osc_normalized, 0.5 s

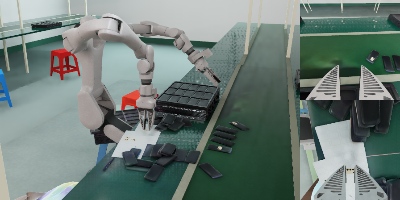R 389 -149 50, 4 -8 -100, 99 -9 5, 26. L 675 336 194, 71 -4 -70, -6 -100 0, 60. Camera 953 -1671 799, -32 88 -34, 94 34 0

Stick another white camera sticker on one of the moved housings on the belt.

[0.376, 0.231, 0.078, 0.199, -0.108, -0.215, 0.63, 0.000, 0.000, 0.000, 0.000, 0.000, 0.000, 0.00]
